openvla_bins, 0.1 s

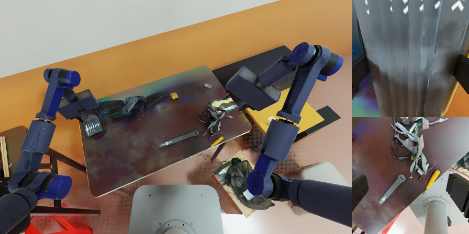R 225 -55 653, -25 33 91, 82 57 2, 67. L -431 -1 828, 0 50 87, -88 41 -23, 68. Base. Head 0 60. Camera 751, 0 -50 -87

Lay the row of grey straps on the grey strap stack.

128 128 128 128 128 128 208 128 129 129 128 128 128 178 128 128 128 128 128
